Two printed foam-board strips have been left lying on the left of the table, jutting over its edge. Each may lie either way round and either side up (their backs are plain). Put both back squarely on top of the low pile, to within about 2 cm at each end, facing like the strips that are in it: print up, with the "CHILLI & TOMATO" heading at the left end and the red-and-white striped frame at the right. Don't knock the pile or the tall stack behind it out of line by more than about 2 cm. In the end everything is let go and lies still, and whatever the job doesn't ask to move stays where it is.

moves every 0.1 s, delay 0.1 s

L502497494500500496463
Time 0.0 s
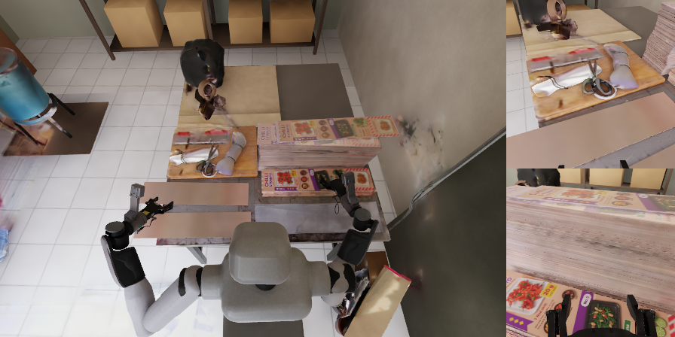C558 R582759404472528592596498529070e574785281 L397762372531559574594494465070e402762257

L504494488501500493463
L506490476501499486475
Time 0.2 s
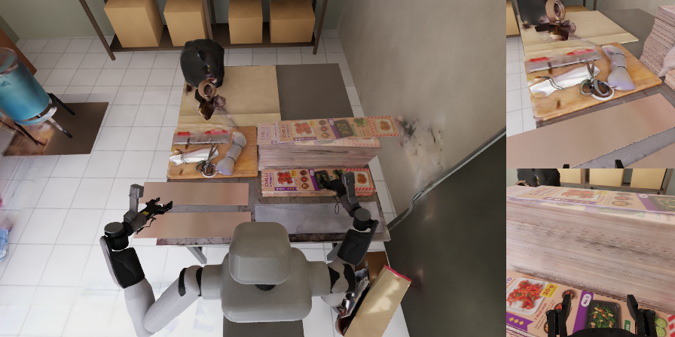C558 R582759404472528592596498529070e574785281 L398761371534558574593491465049e403762257

L508487466501499480494e514495472
L505487459501497476500e519493465
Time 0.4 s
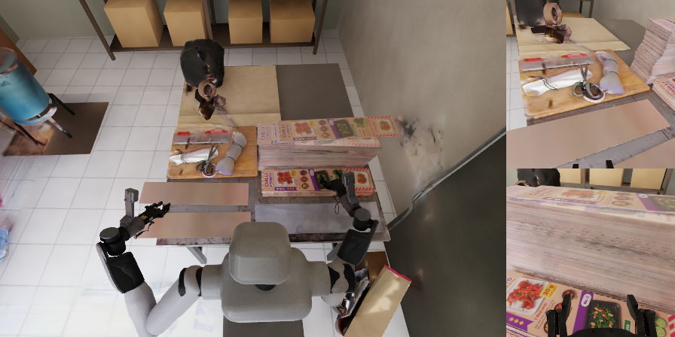C558 R582759404472528592596498529070e574785281 L400758366541552575591480464034e405763253

L501492454499495473500
L498497455499494471500
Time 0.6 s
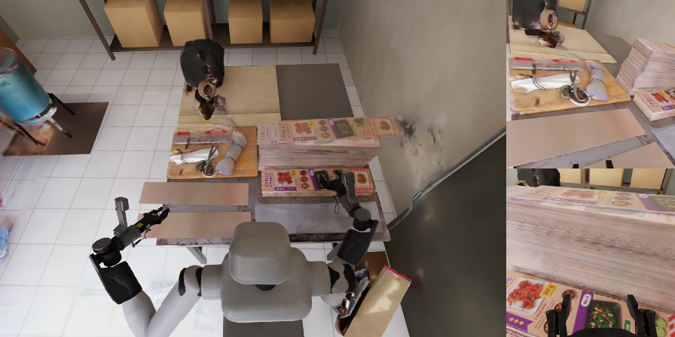C558 R582759404472528592596498529070e574785281 L402754354551542575585459466034e411762245

L493501459498493471500e527493470
L487508463497491471500e524489471
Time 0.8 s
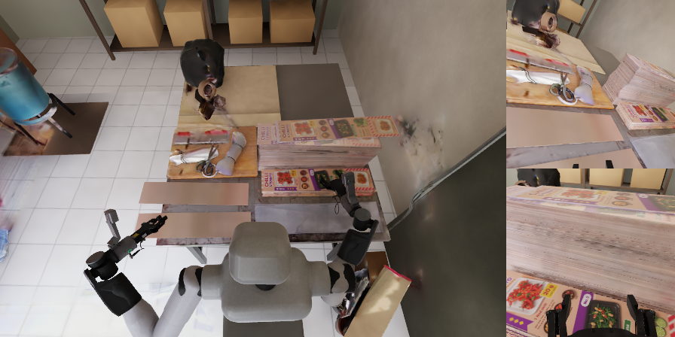C558 R582759404472528592596498529070e574785281 L402753348555533577578445468034e415762241

L483516466496489472500
L478523471496488472500
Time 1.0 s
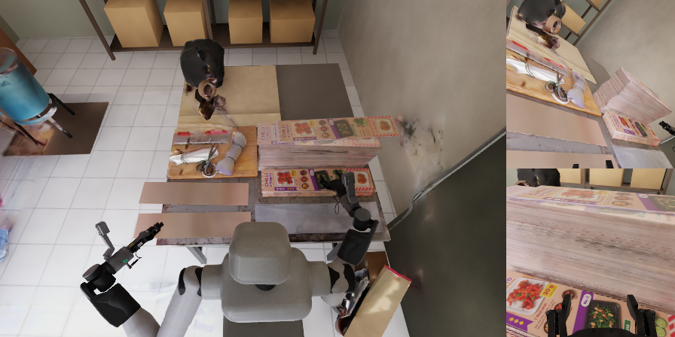C558 R582759404472528592596498529070e574785281 L399755341556524580566430474034e419760236

L475526474497488472500e515491484
L470533478497486473500e510489486
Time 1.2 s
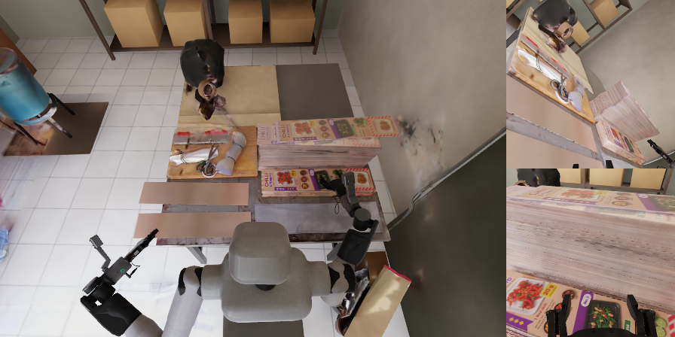C558 R582759404472528592596498529070e574785281 L394758336553514584553417481034e423759233

L467540481496485474500
L464544485497485474500
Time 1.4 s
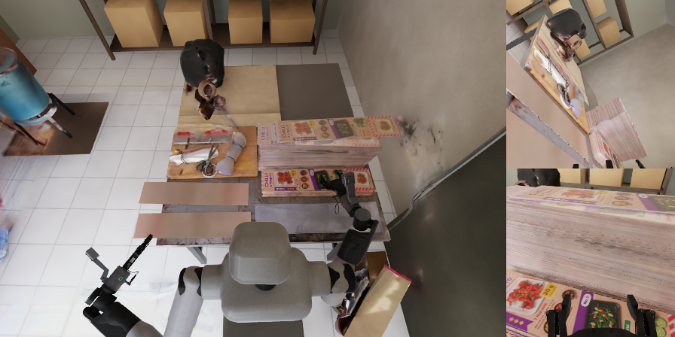C558 R582759404472528592596498529070e574785281 L388765332546507589537408487034e425757230

L461546489498484475500e496500502
L460549493498484478500
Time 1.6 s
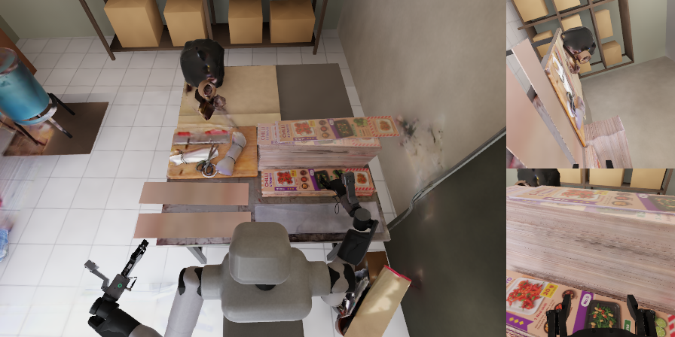C558 R582759404472528592596498529070e574785281 L380773330536500593521402492034e425758230

L460552495498485480500
L467547502500487483500
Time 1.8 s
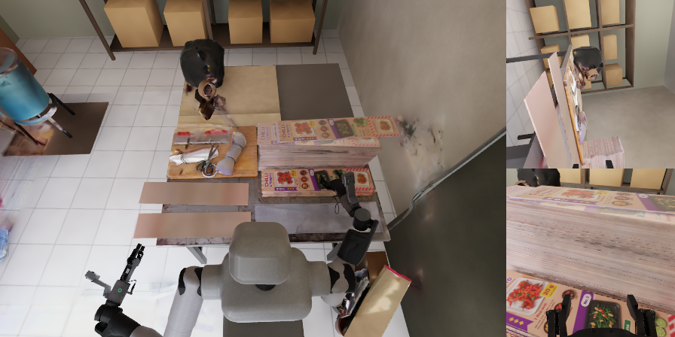C558 R582759404472528592596498529070e574785281 L371783328525498597506400496034e424759233

L475544507500490487500
L485533512501494493500e485503512
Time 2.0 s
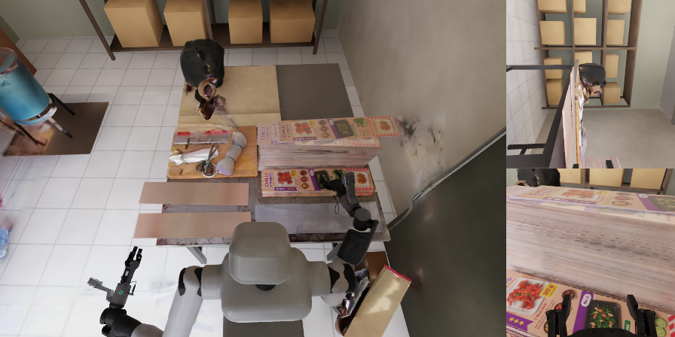C558 R582759404472528592596498529070e574785281 L365793329516496599496400497034e423763237

L493525515501497497500e483497508
L501518513
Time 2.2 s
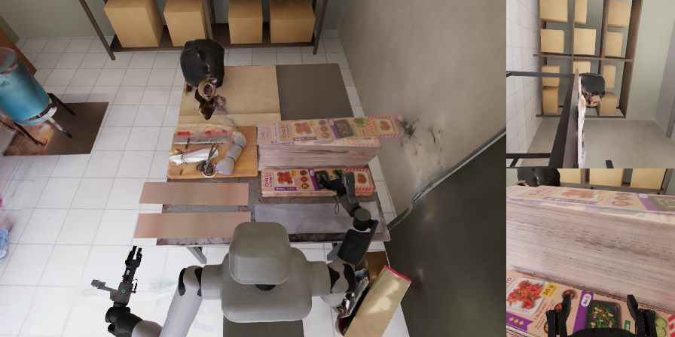C558 R582759404472528592596498529070e574785281 L362800332512495599492400495034e420764240

L501509511
L500502507e494496500
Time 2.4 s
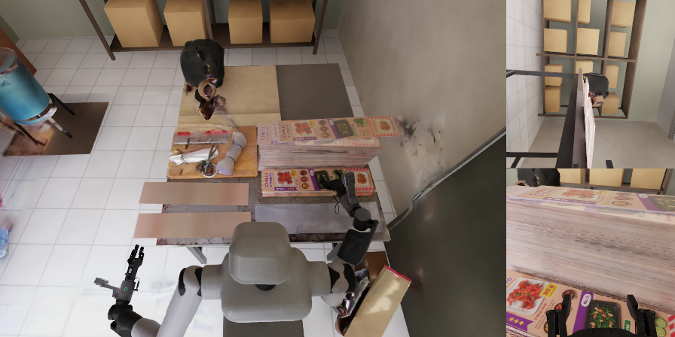C558 R582759404472528592596498529070e574785281 L362802333512495599491400496034e418764241

L500500503e495494497
L502502499
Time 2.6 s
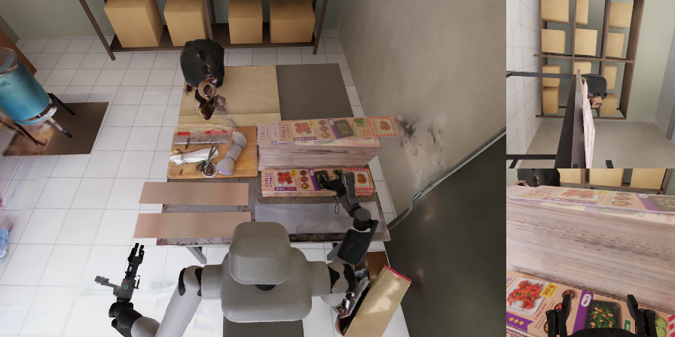C558 R582759404472528592596498529070e574785281 L362802335511494599491401495034e417763241

hold
hold
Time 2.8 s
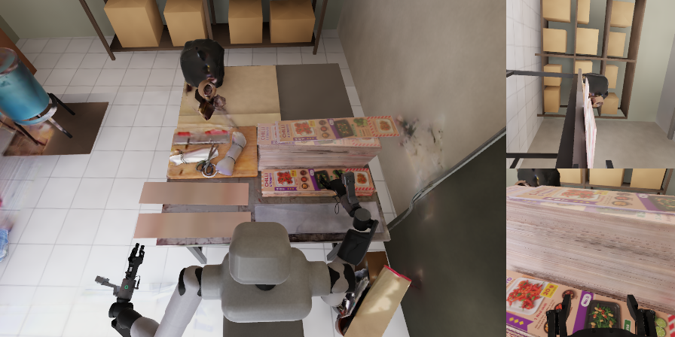C558 R582759404472528592596498529070e574785281 L362802335512495599491401496034e417763241

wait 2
L501499506499501502500
L502497511498502504500
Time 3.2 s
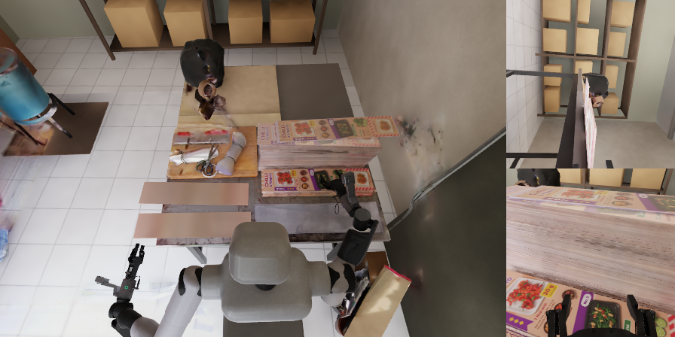C558 R582759404472528592596498529070e574785281 L362803335512496599492400497034e417763241

L503493520498503506500
L503491527498504507500e485491501
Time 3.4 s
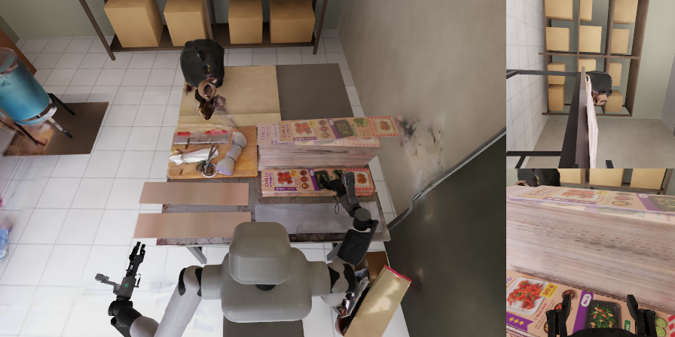C558 R582759404472528592596498529070e574785281 L363802337514498599494400499034e416762241

L503492527499503504500e484490502
L506500521498503502500
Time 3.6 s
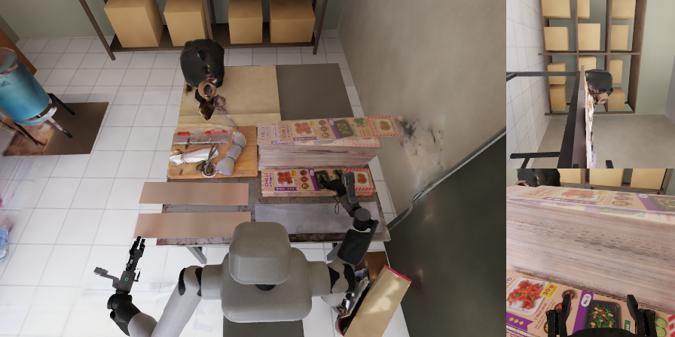C558 R582759404472528592596498529070e574785281 L363800345516499599499400499034e413761242

L504502512499501501466
L501499507500500500466
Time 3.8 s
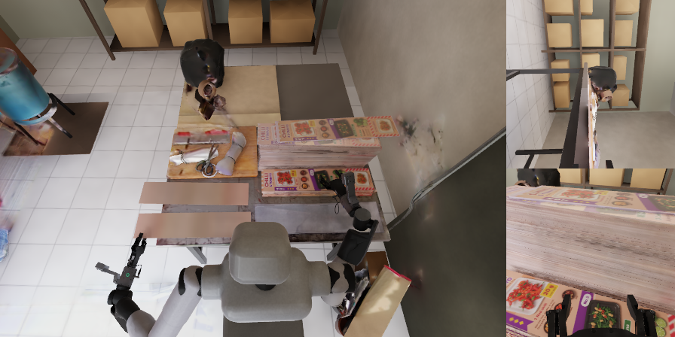C558 R582759404472528592596498529070e574785281 L364801346517501599500400501027e412761242

L500499503501500500479e495494499
L500499502e494494498
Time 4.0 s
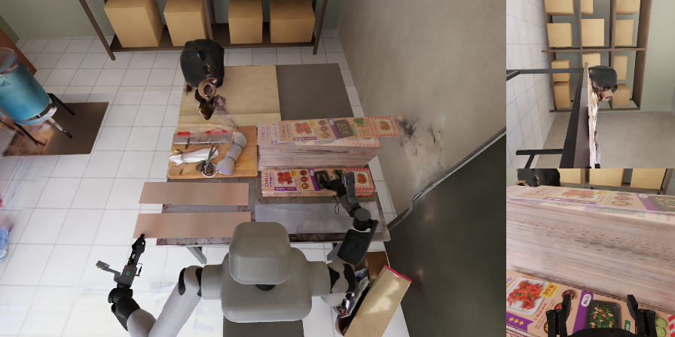C558 R582759404472528592596498529070e574785281 L364800348517500599500400500002e412760242

hold
hold
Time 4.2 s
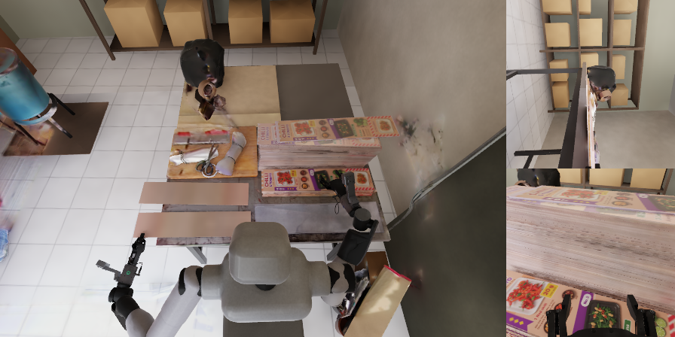C558 R582759404472528592596498529070e574785281 L365800348517500599500400500002e411759242

hold
hold
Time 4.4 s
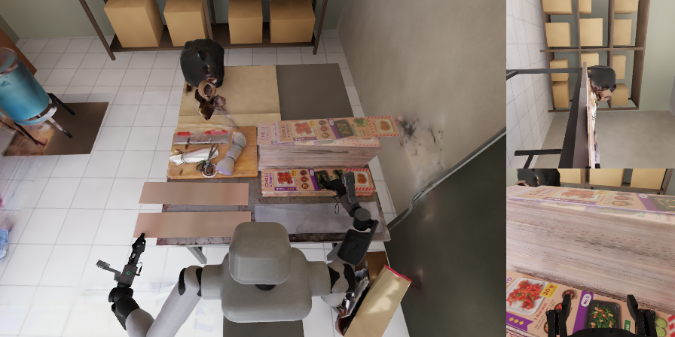C558 R582759404472528592596498529070e574785281 L364800348517500599500400500002e411759242

hold
R495503504500501497463 L500496500
R490507508500501495463 L500492500
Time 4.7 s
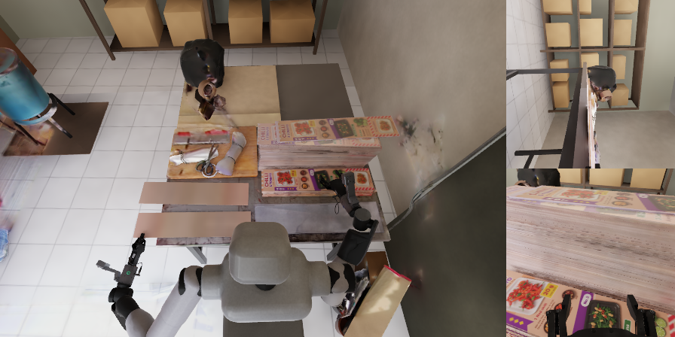C558 R582760404474529592596496528058e574785281 L364800348517500599500400500002e411759242

R477511514502502490476 L502484500
R471515518503503485494 L503478500500500499498e499486487
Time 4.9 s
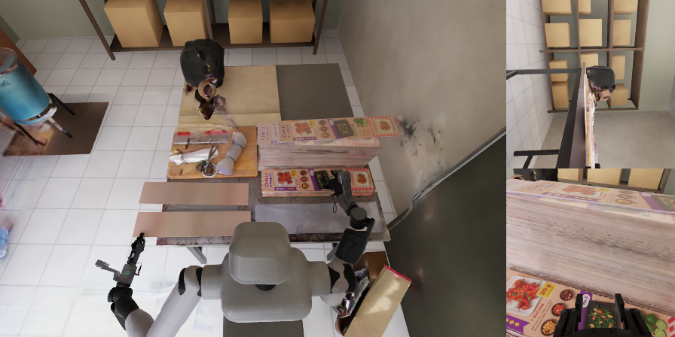C558 R580761406477529593596491527037e573785281 L364798348517500599500400500002e411758241

R458516518504502481500 L509467502503499497498e502484483
R454516517505502478500 L516462505505499496498
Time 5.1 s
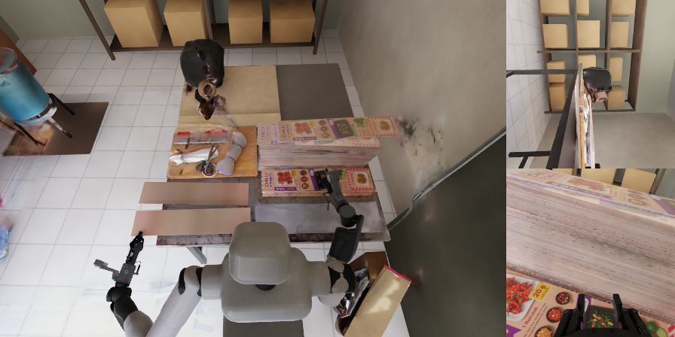C558 R575764411484530594595478523035e571786281 L365792348516498599498400498002e411756238

R450511510507500478500e503499491 L525455509509499494498
R453508505509500477500e507498491 L530450512511498492498
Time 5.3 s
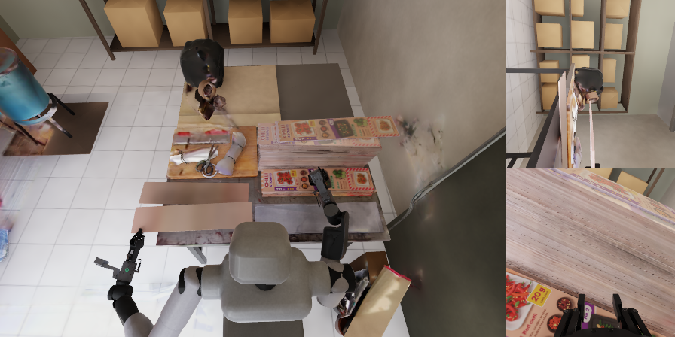C558 R565766415493526596589457518034e570786279 L370781350514491599493401492002e414754234

R457503497510500476500 L535449515512497492498
R457499491511500477500 L538450517512497493498
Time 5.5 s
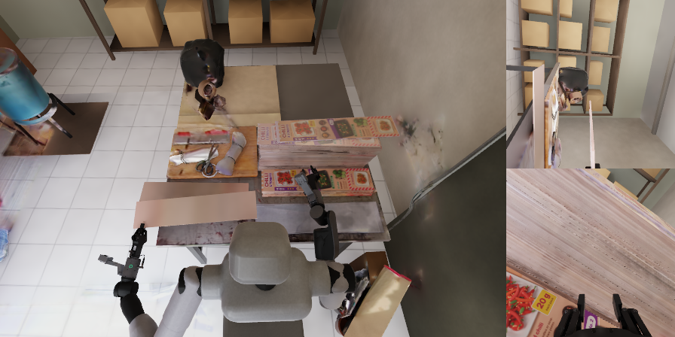C558 R559766415498521598582444514034e571785278 L374773353512484598488402485002e418755232

R460493485513499478500 L542451520512497495498
R462491481514499478500 L544453523512497496498
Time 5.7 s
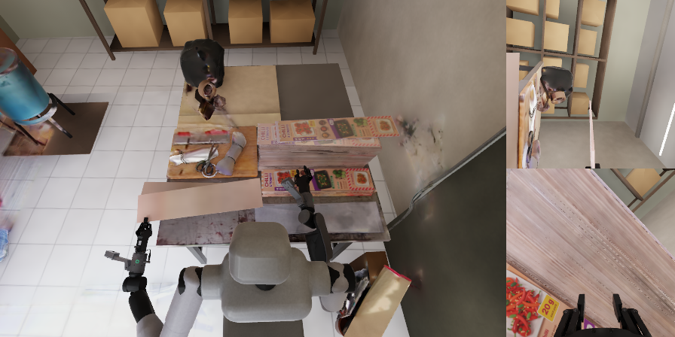C558 R551764414502512599571430507034e572785276 L382763356508475597484404477002e423756230

R466488477515500478500 L546455526511498498498
R466486474515499479500 L547456529511498499498
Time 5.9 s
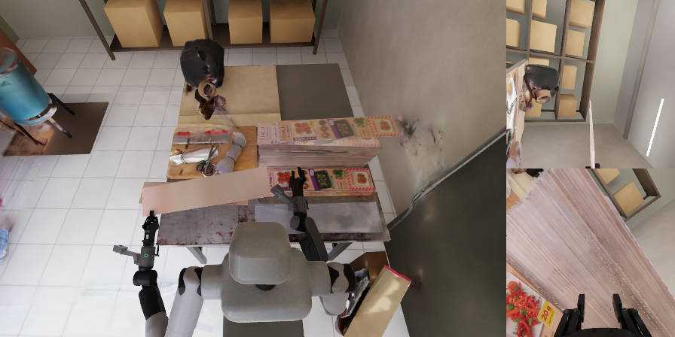C558 R543760409504497600554416495034e574784272 L393752362504467594483407468002e428759230

R468483471515499480500 L548461532510498502498e522528519
R471481469516500480500 L550464534509499504498e519530525
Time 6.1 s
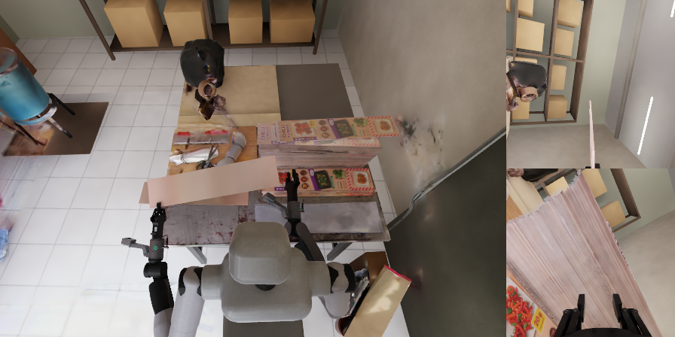C558 R538756405503488599544411488034e575784271 L400747367503462593485408463002e431762232

R472478466517501481500 L549468537508500506498
R473477464518501481500 L551473539507500509498
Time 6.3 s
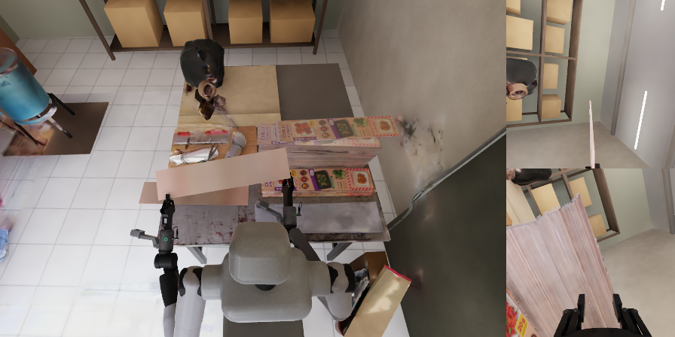C558 R533751398501475597530408475034e578783269 L410741373504458591489410458002e435768237

R477479467516501483500 L546479536506501509498
R480482471513501485500 L541483532505502508498
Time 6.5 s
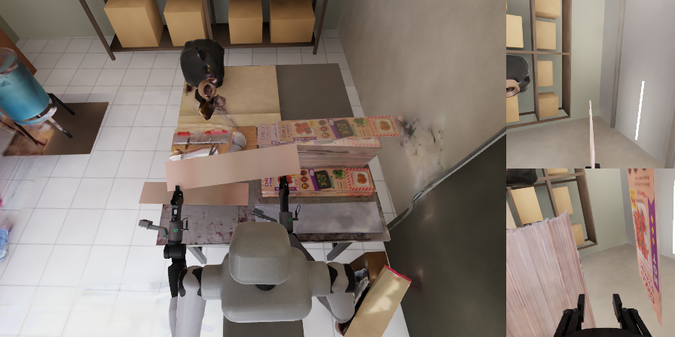C558 R528745391498462592516409463034e579782268 L420737381506455589496411455002e435773243

R486487479510501490500 L528489524503501507498
R491491486506500494500 L519493516501501505498
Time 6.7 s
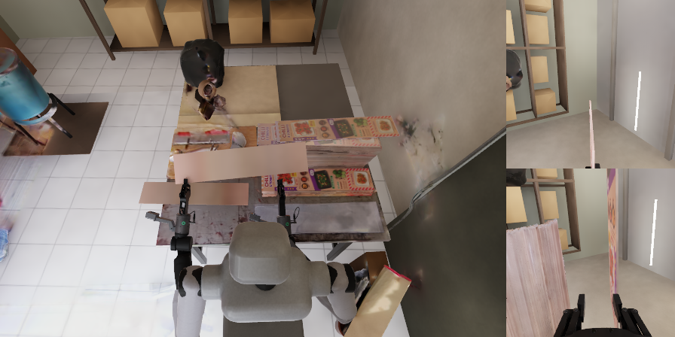C558 R523740385495453588506412453034e581781268 L428733388511452587502412452002e434776250

R496497493503500497500 L509497508
R499500497 L504498503
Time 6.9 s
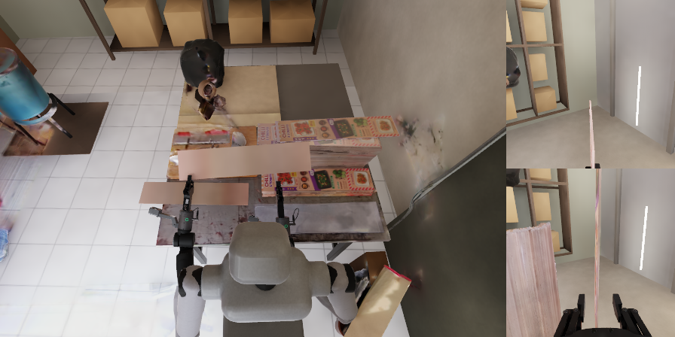C558 R522739383493451587503413451034e582781268 L431733389512452587503412452002e434777252

hold
hold
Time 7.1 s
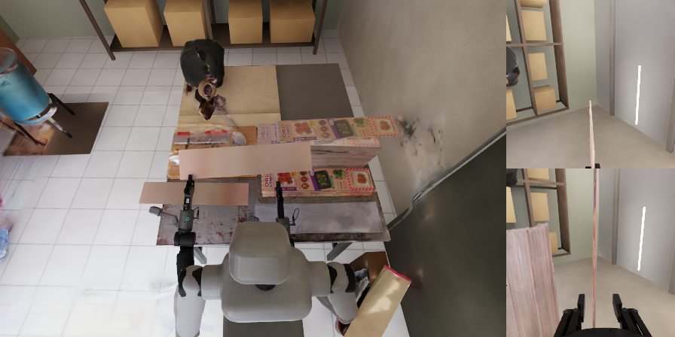C558 R522739383493450587503413450034e582781268 L431733389512452587503412452002e434778252

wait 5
R499497505
R498495510
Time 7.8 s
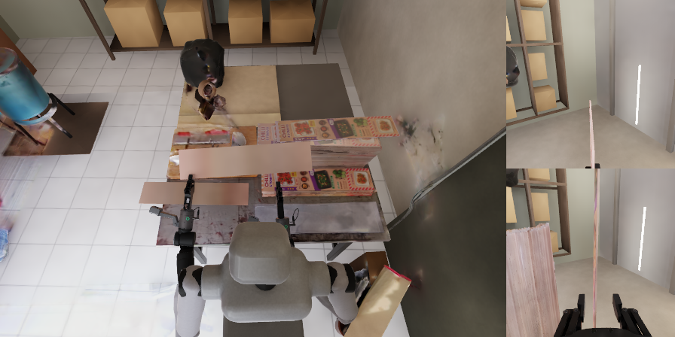C558 R522740384493451587503413451034e582781268 L431733390512452587503412452002e434778252

R497488519
R497483525
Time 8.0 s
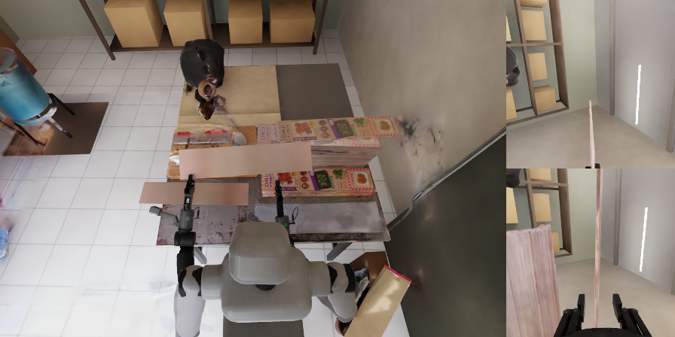C558 R522739386493452587503412452034e581782270 L431733390512452587503412452002e434778252

R499482523
R499485519
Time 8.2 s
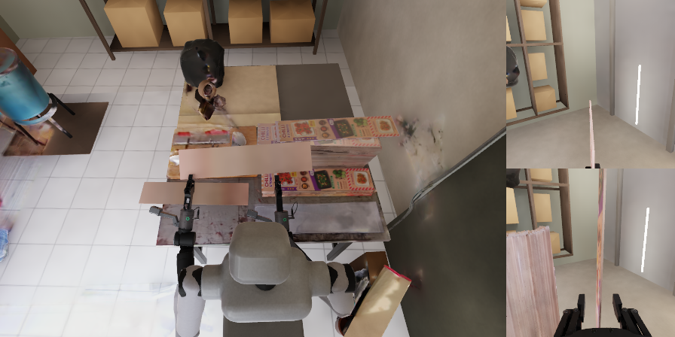C558 R521736392493451587503413451034e579783275 L431733390512452587503412452002e434778252

R500491512500500500466
R500493506500500500466
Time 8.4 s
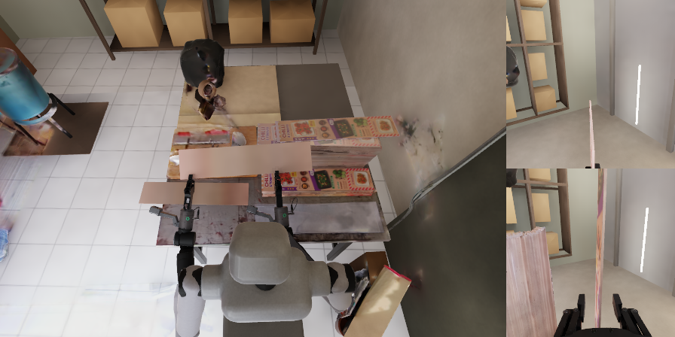C558 R521735394493452587503413452028e578784277 L431733390512452587503412452002e434778252

R500495502501500500479
R500496500
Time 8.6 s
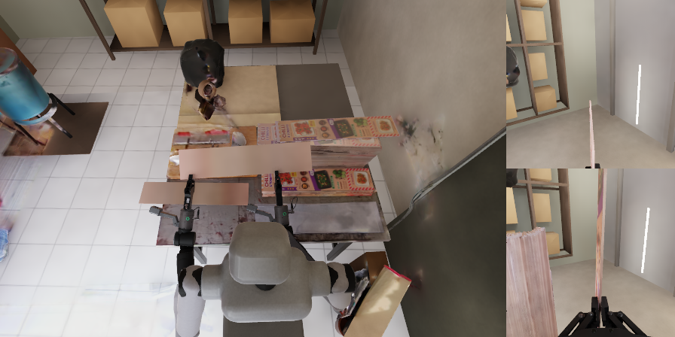C558 R521734395493452587503412452002e578784278 L431733390512453587503412452002e434778252

R501497500
R501497500
R501498500
R501498500
R501498501
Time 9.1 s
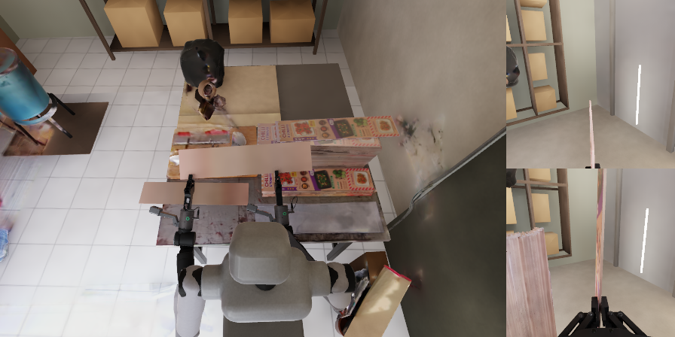C558 R521733395493451587503413451003e578784278 L431733390512452587503412452002e434778252

hold
L499502497500500500532
L499503494500500500532
R501500499500500501498 L497508487500500500524
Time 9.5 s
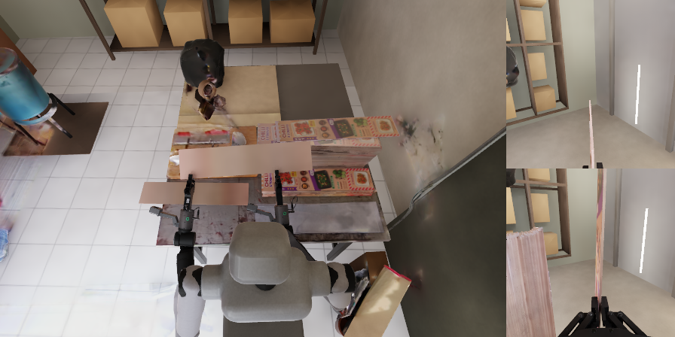C558 R521733395493451587503413451003e578784279 L431733389512452587503413452018e434777252

R502500499500501502498 L496512480500500500506
R511500497502502506498 L491517477498499499500
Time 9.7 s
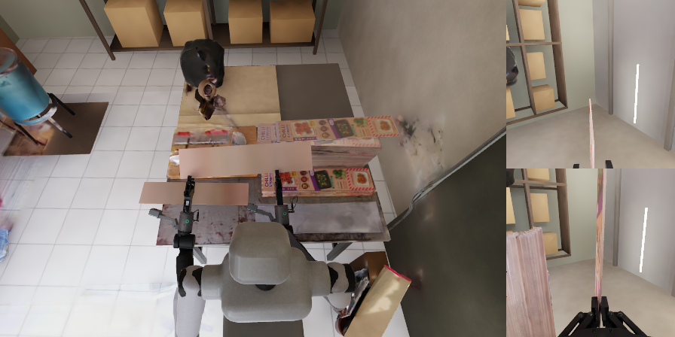C558 R521733395493451587503413451003e578784278 L430734386513452587503413451033e434776249

R518501494503502510498 L488519477497499500500
R528505493504502516498 L482517482496499500500
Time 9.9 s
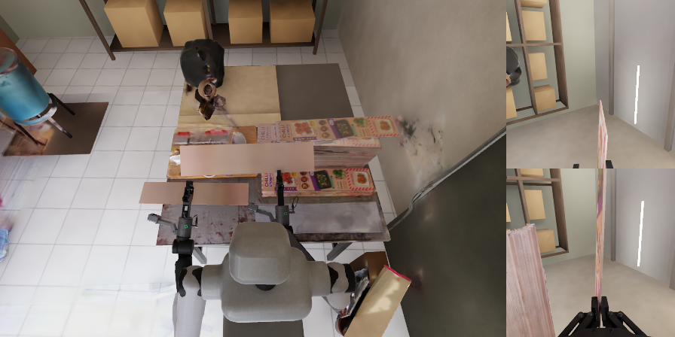C558 R524732394497448585508415448003e577784277 L429737381512452587503412452033e435773244

R535505491506503520498 L477517487495498500500
R537507491506503522498 L475515490494498501500
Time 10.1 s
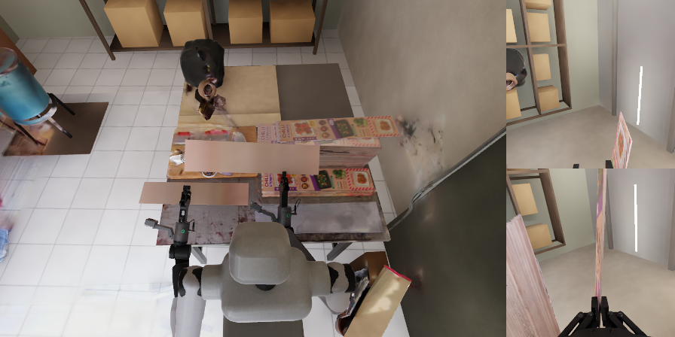C558 R533732391509443582521421443003e574784273 L423741378511455589503411455033e435770240

R537508490506502523498 L475515492494498501500
R535508491507500524498 L475515493494498501500
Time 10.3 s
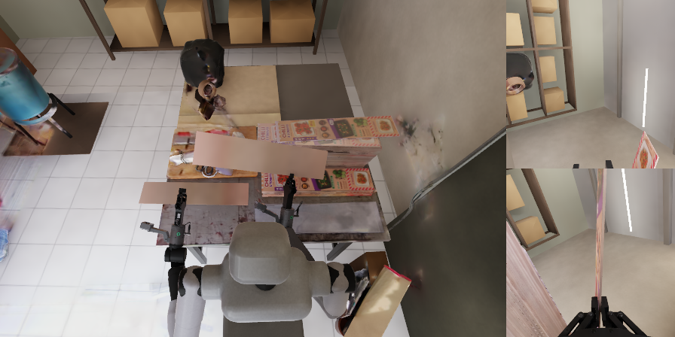C558 R538733390517441579530427439003e571784271 L420743377511458590504410457033e434769238

R533508492507499524498 L474515494494498501500
R530509493507498523498 L474515494494498501500
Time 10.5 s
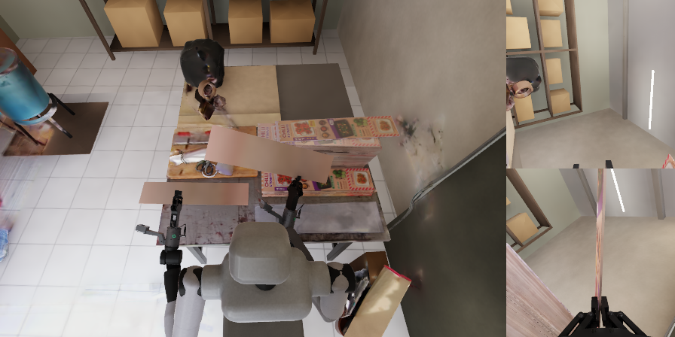C558 R546734387527440576543437435003e568784268 L415746375510462592505408461033e432767237

R527510493507497523498e498500500 L474516494494499500500
R524511494507496524498e502500502 L475516494494499500500
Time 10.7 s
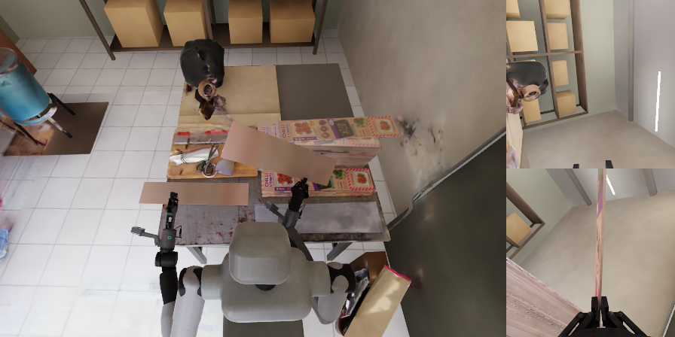C558 R552735386536442572554450432003e566784267 L410748375509465593505407465033e431766236

R519508496508494524498 L475516494495499500500e495497499
R516509497507493524498 L475517494495499500500
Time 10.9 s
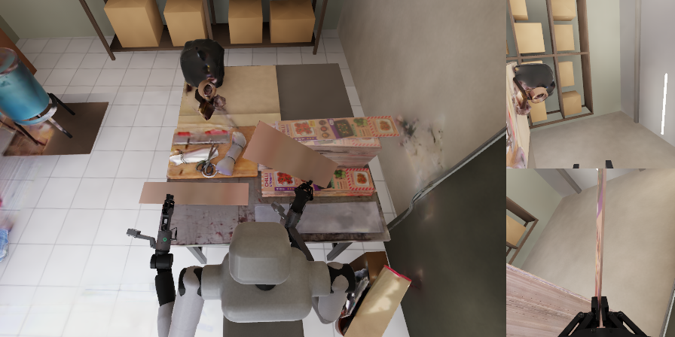C558 R557738384544444570565465432003e566784267 L405751374509469595505405468033e429765235

R516511497507492524498 L474517495495499500500
R514512497506491525498 L475516496495499500500
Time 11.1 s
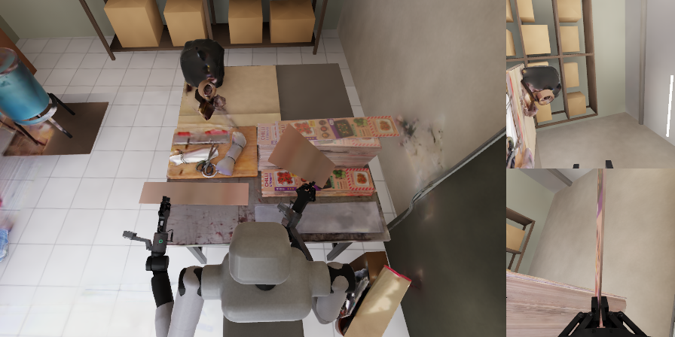C558 R560739384550449570573482435003e564784267 L400755373508472596505404471033e428764236

R512513497505491525498 L475517496495499499500
R508513498505490526498 L475518496495500499500
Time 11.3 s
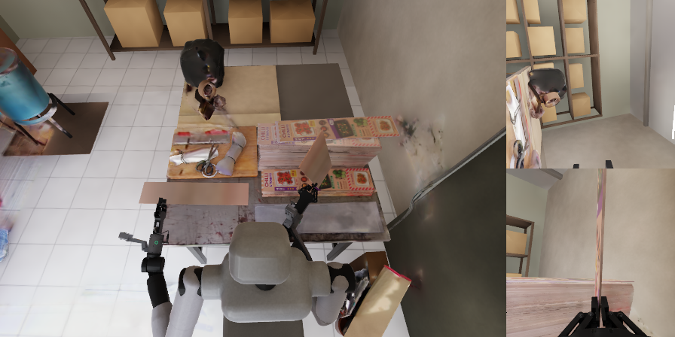C558 R563742384554455571580499439002e563784265 L395758372508474596505404474033e426764236

R505515500505489526498e505498495 L476519496495500499500
R502515501504488526498e508498496 L476518496495500499500
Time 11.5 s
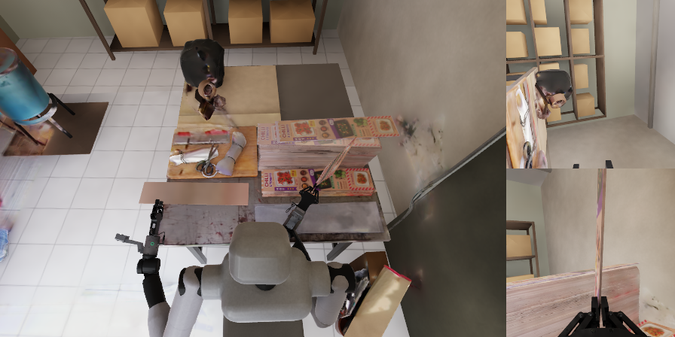C558 R565746384557465574582523448002e563784264 L389762371508479597504402478033e423763236

R499515502504488525498 L476518496495500499500
R495515502503488526498 L476519497496501499500
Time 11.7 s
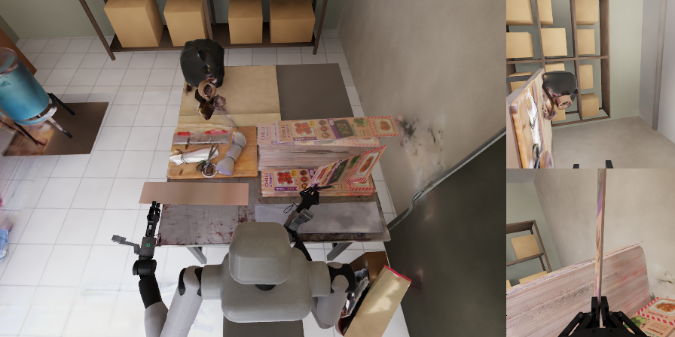C558 R566749384557471577581536454002e564783263 L386765371508481598503402481033e421762237

R493517503501487526498 L477519498496501498500
R491516504501487525498e518497497 L477518499496501498500
